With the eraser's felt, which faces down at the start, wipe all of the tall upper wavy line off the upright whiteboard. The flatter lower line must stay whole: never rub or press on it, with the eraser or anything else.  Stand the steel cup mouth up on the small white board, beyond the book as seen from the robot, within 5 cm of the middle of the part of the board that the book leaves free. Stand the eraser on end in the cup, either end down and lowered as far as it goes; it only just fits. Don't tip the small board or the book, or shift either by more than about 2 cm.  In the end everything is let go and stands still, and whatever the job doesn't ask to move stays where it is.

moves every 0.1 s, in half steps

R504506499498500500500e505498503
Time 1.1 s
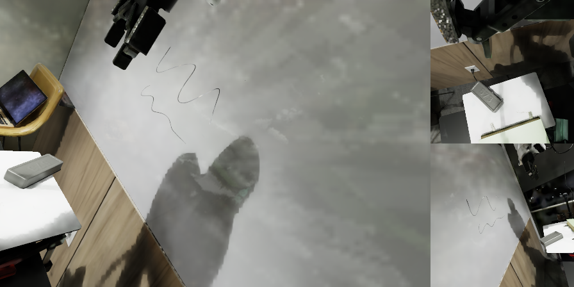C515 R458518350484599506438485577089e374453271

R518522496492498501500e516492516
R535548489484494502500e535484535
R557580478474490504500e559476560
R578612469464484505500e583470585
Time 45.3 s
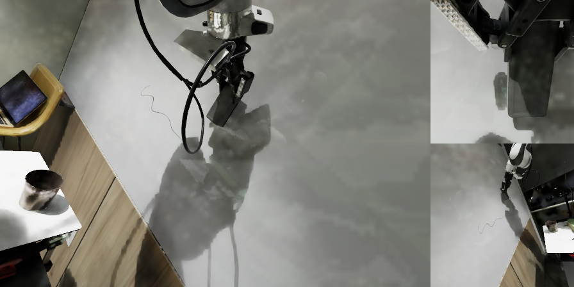C515 R518506396549567555425500566049e400448286

R485502494
R495500497
hold
R506502503
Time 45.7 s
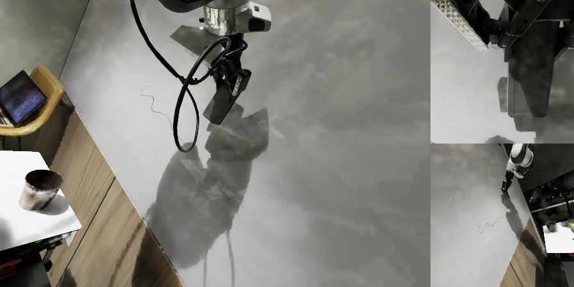C515 R515506395548568556425499566049e399448284

R507502505
R507502505
R506502503
R506502503
R508502503
R506500503
R506498503
R506496503
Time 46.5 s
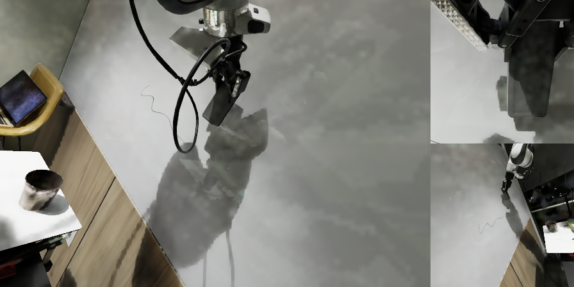C515 R515507395548568556425499566049e399448284

R506494503
R504494501
R502496502
hold
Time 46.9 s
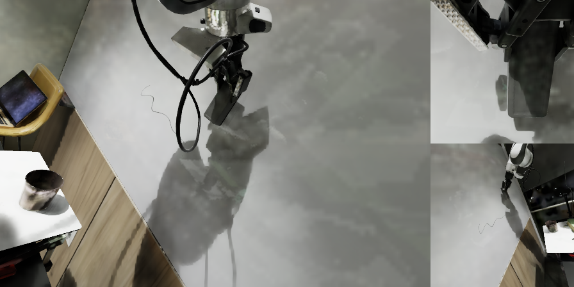C515 R516506395548568556425499566049e399448285

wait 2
R500504498e500500500
R499512494496498501490e500500500
R496524488492494501490e500500500
R493540481486490502490e500500500
R490558471480484503490e500500498
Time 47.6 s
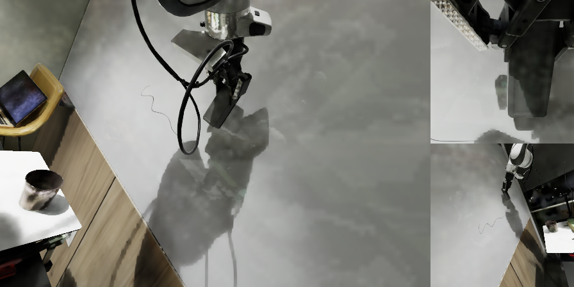C515 R516509394547570554424501565049e399448285

R485572464477478505490e500500498
R478586457475474508490e499500496
R471594450473470508490e499500496
R464602446471464510490e499500494
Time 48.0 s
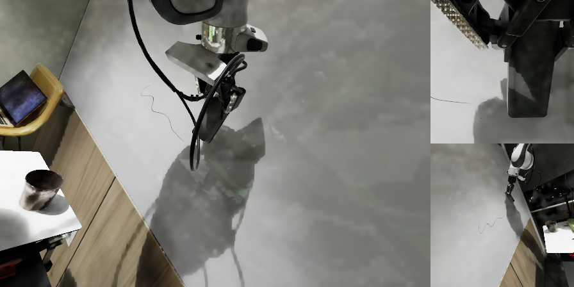C515 R515521388539578548417507556049e400448287

R456606442471460510490e499500494
R447610441474456514490e499500494
R439610438476452515490e499500494
R431610437478448517490e499500496
